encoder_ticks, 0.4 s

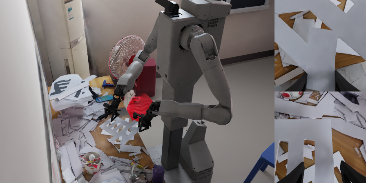R joints -10 -33 48 97 -44 -39 -19, 515 -58 158, 55 31 -77, 49 -87 0, 53. L joints -12 37 -43 -113 51 39 -40, 338 97 130, 47 -15 -87, -31 -95 0, 39. Torso joints -94. Base. Head 0 60. Camera 899 1389 1411, -32 -76 -56, -92 39 0
1932,1674,2591,3154,1544,1605,1835,53,1915,2464,1562,767,2632,2496,1595,39,-94,0,0,2048,2048,2733

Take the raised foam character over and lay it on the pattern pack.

1932,1674,2590,3153,1544,1606,1836,53,1918,2464,1561,767,2636,2494,1592,32,-94,0,0,2048,2048,2733
